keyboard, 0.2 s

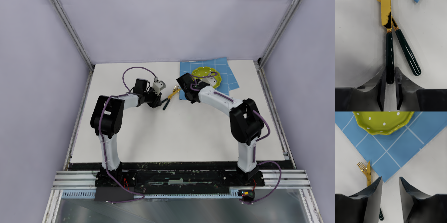R 119 841 604, 31 66 68, 62 41 -68, 29. L -78 935 601, 65 64 41, 60 -11 -79, 14. Camera 955, -3 87 50, 100 3 0

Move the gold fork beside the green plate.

L> r9 x14
